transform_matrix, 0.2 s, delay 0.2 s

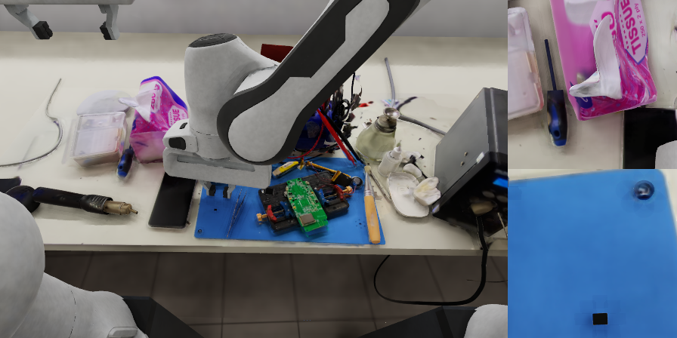R 265 143 18, -26 4 -96, 13 99 0, 19. L 325 310 309, -2 -1 -100, 0 -100 1, 78. Camera -29 63 485, 60 2 -80, 3 -100 0
right matrix: -0.956 0.132 -0.263 0.265 0.127 0.991 0.037 0.143 0.265 0.002 -0.964 0.018; gripper: 0.019
left matrix: 1.000 -0.001 -0.018 0.325 -0.001 -1.000 -0.010 0.310 -0.018 0.010 -1.000 0.309; gripper: 0.078

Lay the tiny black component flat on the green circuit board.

right matrix: -0.960 0.114 -0.255 0.238 0.109 0.993 0.032 0.148 0.257 0.003 -0.967 0.028; gripper: 0.020
